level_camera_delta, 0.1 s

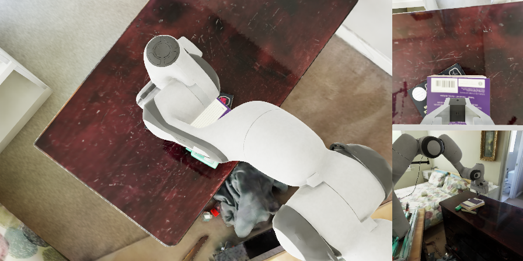R -65 1221 286, 0 100 0, 69 0 73, 0. Camera 1340, 0 99 13, 100 0 0

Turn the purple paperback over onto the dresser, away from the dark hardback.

R480514519500500500500
